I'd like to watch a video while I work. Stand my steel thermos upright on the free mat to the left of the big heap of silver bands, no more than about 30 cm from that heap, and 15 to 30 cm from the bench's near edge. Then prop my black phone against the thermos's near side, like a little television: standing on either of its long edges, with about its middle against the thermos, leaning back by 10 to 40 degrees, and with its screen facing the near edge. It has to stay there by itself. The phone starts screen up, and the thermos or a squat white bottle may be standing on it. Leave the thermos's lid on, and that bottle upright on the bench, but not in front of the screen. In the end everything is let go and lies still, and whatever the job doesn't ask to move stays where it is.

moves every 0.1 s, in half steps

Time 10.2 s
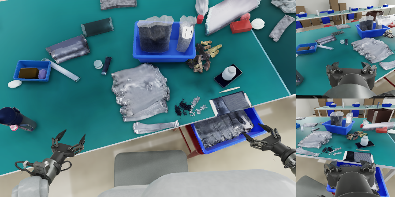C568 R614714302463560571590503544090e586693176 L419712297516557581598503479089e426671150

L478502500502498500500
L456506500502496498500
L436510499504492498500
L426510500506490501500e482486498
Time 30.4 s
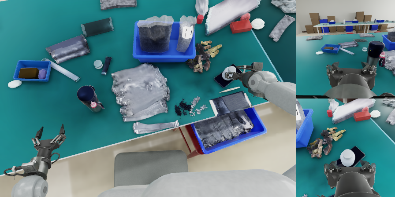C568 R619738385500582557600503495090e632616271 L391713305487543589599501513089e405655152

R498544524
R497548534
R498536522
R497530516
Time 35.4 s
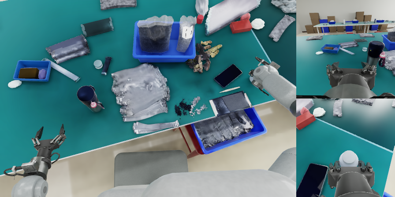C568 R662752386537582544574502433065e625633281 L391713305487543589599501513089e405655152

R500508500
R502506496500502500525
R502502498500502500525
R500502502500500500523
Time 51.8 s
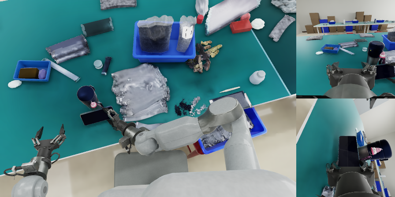C568 R439742326430545555485415550081e574667299 L391713305487543589599501513089e405655152

R490510497
R494512499
R496514500
R496512500
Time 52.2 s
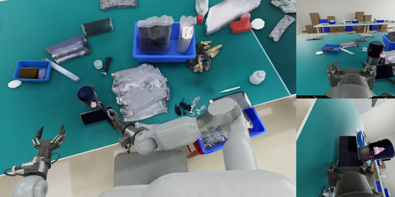C568 R438744327430545555485415550081e573668299 L391713305487543589599501513089e405655152

R496510500
R494510499
R496512500
R496510496
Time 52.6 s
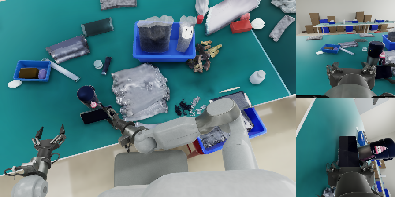C568 R438745328430545555485415550081e572668299 L391713305487543589599501513089e405655152

R496506496
R497502494
R497502494
R497502494
R497502494
R498502496
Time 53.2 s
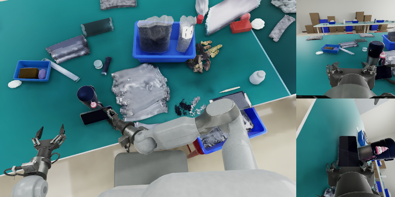C568 R437746327430545555485415550081e572668299 L391713305487543589599501513089e405655152

hold
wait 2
R500502502502498500490
R499502506
R501504508
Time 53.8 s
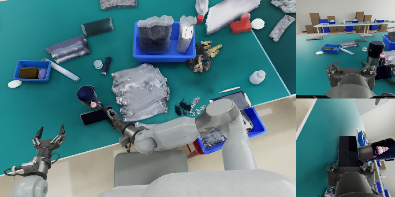C568 R437746327429544555485415550081e572669299 L391713305487543589599501513089e405655152

R499502508502500502490
R499504506
R502508502
R500508500
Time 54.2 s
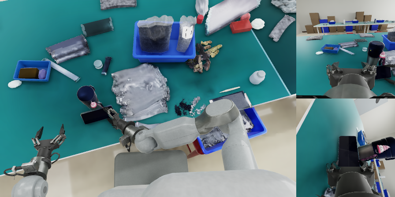C568 R437747328429543555486414549081e572669299 L391713305487543589599501513089e405655152

R500506500
R500506500
R500506500
R498508498
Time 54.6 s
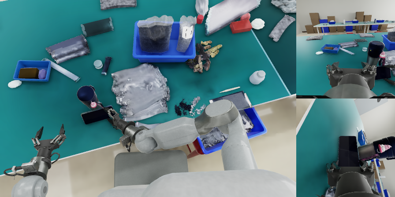C568 R437748329429543555486414549081e571670298 L391713305487543589599501513089e405655152

R498508498
R500510498
R500500500
hold
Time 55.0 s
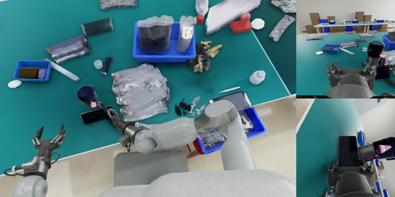C568 R437748329428543555486414549081e571670298 L391713305487543589599501513089e405655152

hold
hold
hold
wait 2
R500498502500500500514
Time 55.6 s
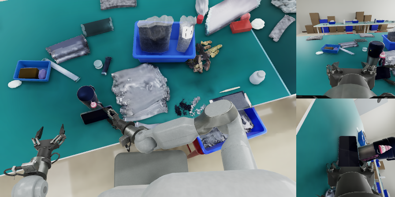C568 R437748328429543555486414549081e571670298 L391713305487543589599501513089e405655152

R502496504498500500505
R502496504498500500508
R503496506
R501500510486502495500
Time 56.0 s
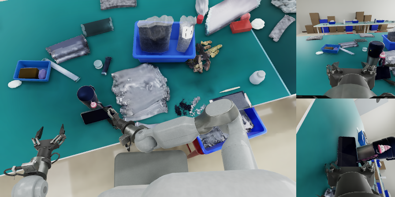C568 R437748329429545554485415551088e571668299 L391713305487543589599501513089e405655152

R499506514471502492500
R497506516465500489500
R498506518465500489500
R498508518465500489500
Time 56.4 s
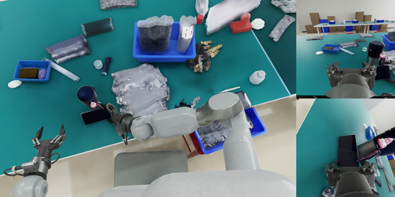C568 R436750330433563540479433571088e571661303 L391713305487543589599501513089e405655152

R498508520465500489500
R496508520467500489500
R496508520467502489500
R501500508480502494500
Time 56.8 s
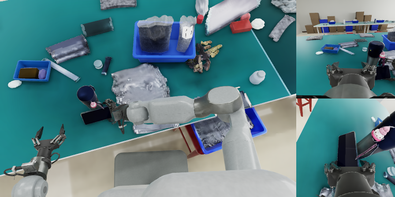C568 R436752332438575523475453585089e568656305 L391713305487543589599501513089e405655152

R504492498
R519476484
R534464481
R546450482
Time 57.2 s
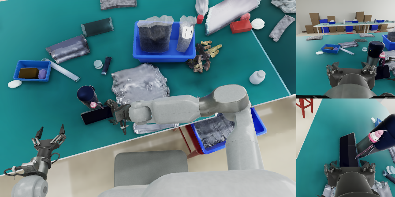C568 R439748329439576522475455586089e572653306 L391713305487543589599501513089e405655152

R550446480
R544452484
R535462487e534454503
R520480496e516464505
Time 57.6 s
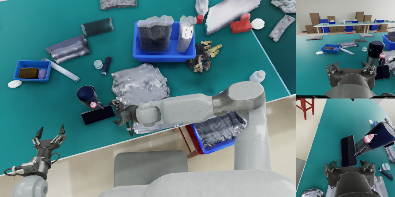C568 R447739325438576522476455586089e582646306 L391713305487543589599501513089e405655152

R510494501
R504502500
R502504498
R504504500
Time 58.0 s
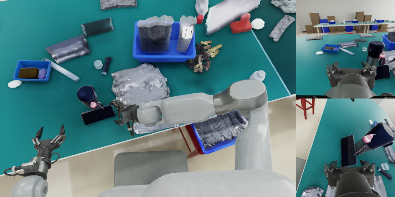C568 R448738325438576522475455586089e582644306 L391713305487543589599501513089e405655152

hold
hold
hold
hold
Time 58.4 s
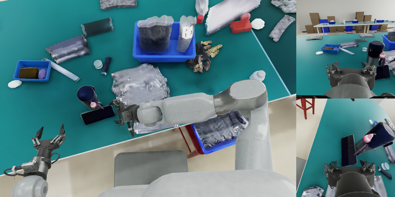C568 R449738325438576522475455586089e582644306 L391713305487543589599501513089e405655152

hold
hold
hold
hold
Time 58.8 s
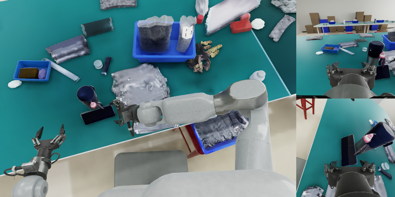C568 R449738325438576522475455586089e582644306 L391713305487543589599501513089e405655152

hold
hold
hold
hold
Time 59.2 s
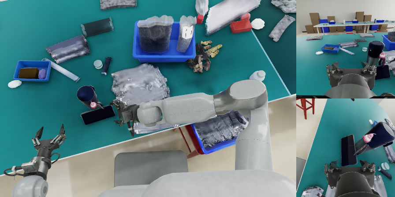C568 R449738325438576522475455586089e582644306 L391713305487543589599501513089e405655152

done
